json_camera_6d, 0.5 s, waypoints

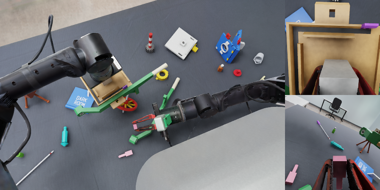R -14 100 664, -96 27 0, -27 -96 -3, 15. L -122 -54 650, -10 12 99, 82 -55 15, 32. Camera 783, 0 -41 -91
{"right": {"position": [-0.014, 0.100, 0.664], "rotation": [0.011, 0.033, -0.999, -0.267, -0.963, -0.034], "gripper": 0.015}, "left": {"position": [-0.122, -0.054, 0.650], "rotation": [-0.558, -0.829, 0.047, 0.824, -0.546, 0.149], "gripper": 0.032}}

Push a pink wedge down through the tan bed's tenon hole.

{"right": {"position": [-0.013, 0.099, 0.662], "rotation": [0.009, 0.020, -1.000, -0.253, -0.967, -0.022], "gripper": 0.000}, "left": {"position": [-0.109, -0.051, 0.677], "rotation": [-0.565, -0.823, 0.053, 0.816, -0.547, 0.188], "gripper": 0.000}}
